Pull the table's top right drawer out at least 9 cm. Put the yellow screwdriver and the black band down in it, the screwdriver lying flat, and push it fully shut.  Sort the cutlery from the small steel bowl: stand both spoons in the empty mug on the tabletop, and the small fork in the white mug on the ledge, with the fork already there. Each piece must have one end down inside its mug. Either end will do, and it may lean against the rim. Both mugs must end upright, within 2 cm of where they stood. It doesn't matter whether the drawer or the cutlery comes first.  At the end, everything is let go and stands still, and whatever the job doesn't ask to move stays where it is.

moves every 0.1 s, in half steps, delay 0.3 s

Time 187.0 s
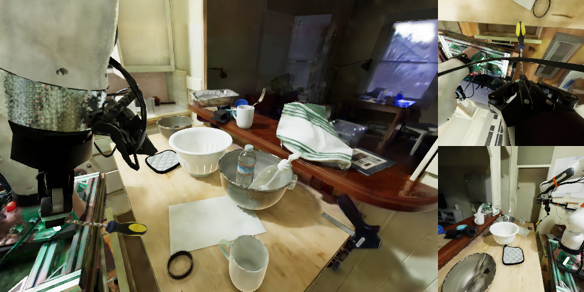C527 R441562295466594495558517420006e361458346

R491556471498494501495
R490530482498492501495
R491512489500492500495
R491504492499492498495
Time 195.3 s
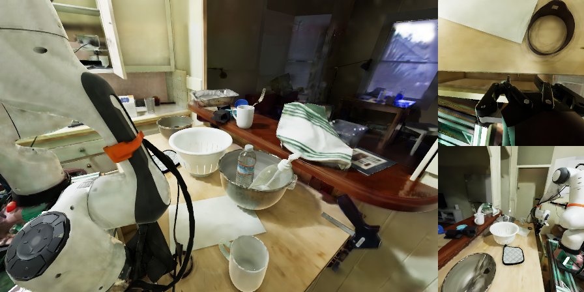C527 R462632307512595529558517420072e413470329

R505366493521482457500
R523388514531472444500
R541406522537468436500
R568440528540466433500
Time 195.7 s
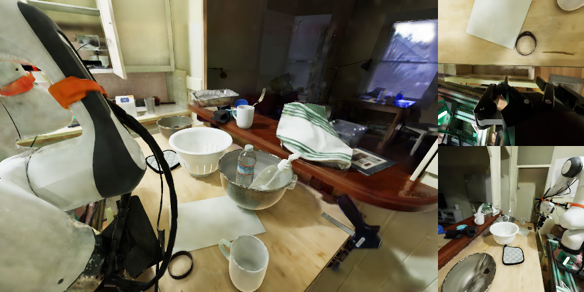C527 R462610301517593533561516422077e398461336

R592470529541466435500
R587518520530474452500
R575560509520484472500
R551582500512490487500
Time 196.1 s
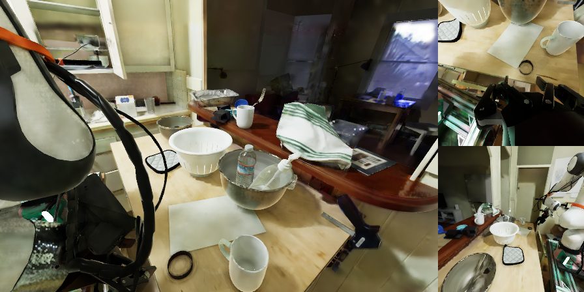C527 R469594307538576553576507436077e392459338

R534582497507494496500
R523558493
R518536487
R515520487
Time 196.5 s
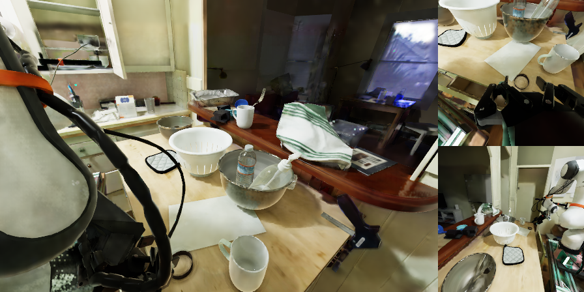C527 R477598312545563564582500443077e401464330

R512512487
R511510488
R509512489
R509512492
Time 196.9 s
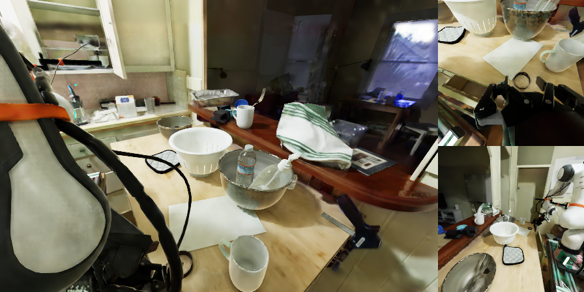C527 R479603312544562565583501444077e406467327

R506512495
R503508497
hold
hold
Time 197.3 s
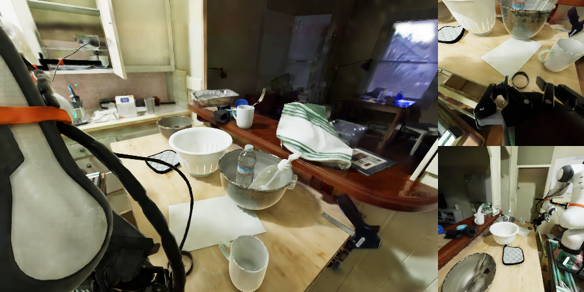C527 R480604311544562565583501444077e406467326

R499496498
R499496498
R497496500
R497496500
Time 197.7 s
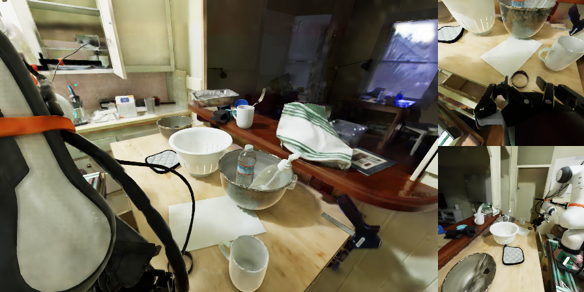C527 R480605310544562566583501444077e408468325

R497496500
R497496500
R497496500
R498496501
R498496501
R500496503
R498496501
R498496501
hold
hold
R497500503
R497500503
R497502503
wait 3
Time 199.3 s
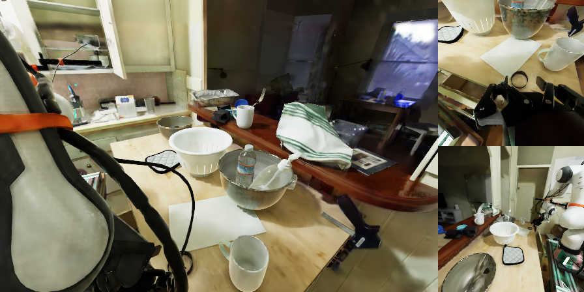C527 R480604310544562565583501444077e407468326

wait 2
R504510505500500500511
R509522508500500500511
R515540514500500500509
R520556517
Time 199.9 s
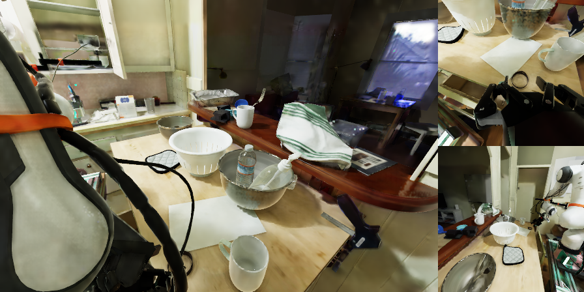C527 R480604310544562566583501444078e407468326

R519566513
R516570510
R517562504
R517552498
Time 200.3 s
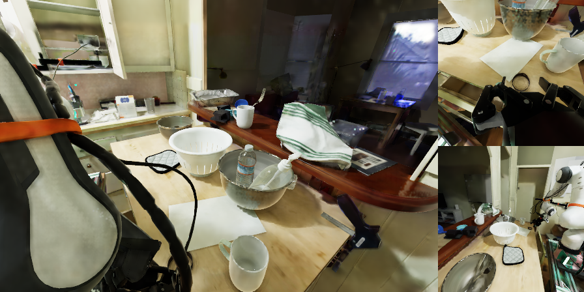C527 R481606313544560566583501444088e409469325

R517540493
R516532491
R515528490
R515526490
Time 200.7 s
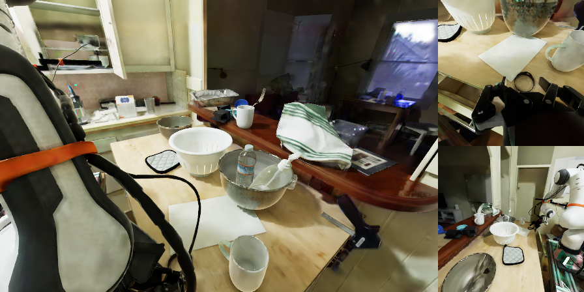C527 R481612316544560567583502444088e412471323

R515526490
R513526491
R512524492
R507518496
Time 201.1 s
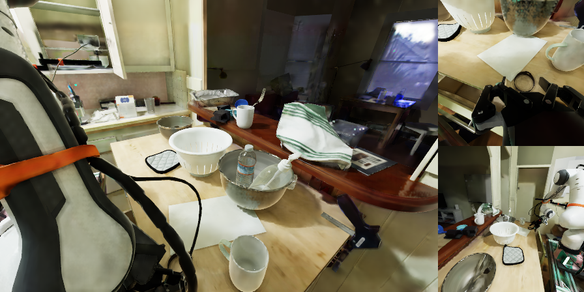C527 R482613315544560567583502444088e413472323

R505510496
R500502494
R499496496
R497494497
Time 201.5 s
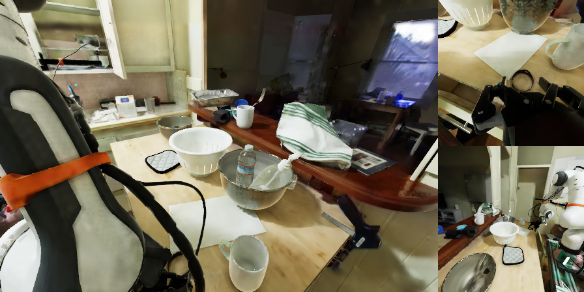C527 R484616315544561566583501444088e415474322

R497494500
R498494504
R498494504
R498494504
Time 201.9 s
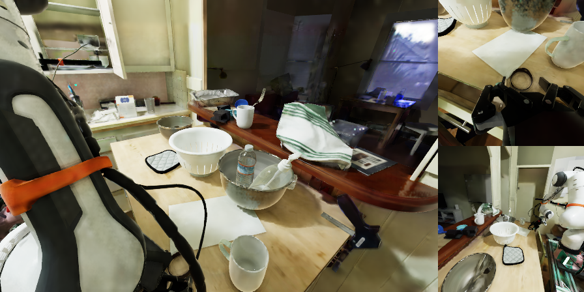C527 R484616314544562565583501444088e416474322

R498494504
R497494503
R497494503
R497494503
R497494503
R497494503
R497496503
R497496503
R497498503
R498500501500500500460
R500500503500500500460
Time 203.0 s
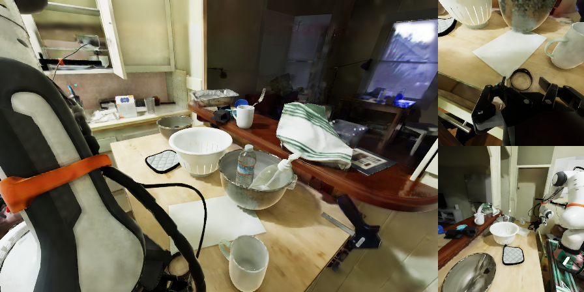C527 R484616314544562565583501444088e415474322

R501500502500500500460
R501500502500500500460
R501500502500500500460
R500502500500500500460
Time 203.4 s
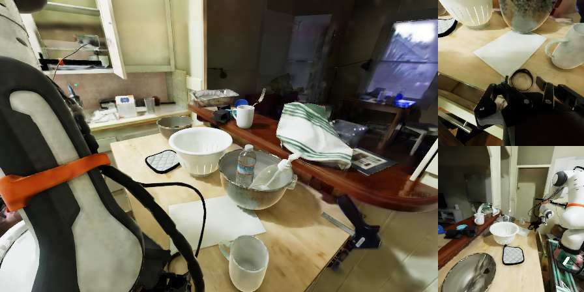C527 R483616315544562566583501444072e415474322

R500502500500500500460
R500476500500500500460
R502450499
R494422478486506515490
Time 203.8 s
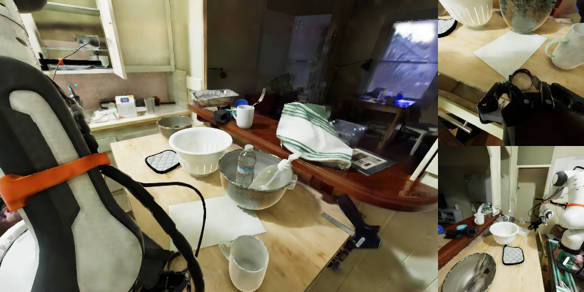C527 R483616315544561566583501444059e415473322

R484402458474514531490
R440406457460520551490
R403414468449524563490
R370446492446528569490
